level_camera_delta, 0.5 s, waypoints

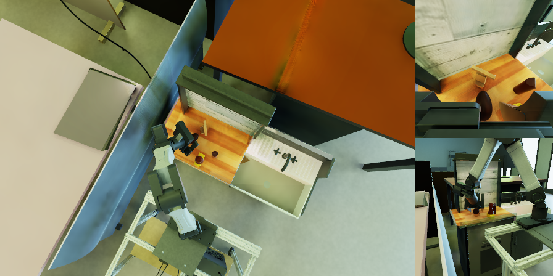R -70 1251 196, 70 58 42, 55 -7 -83, 74. Camera 1287, 0 99 16, 100 0 0

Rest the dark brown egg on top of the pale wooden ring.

R486463491500500500499
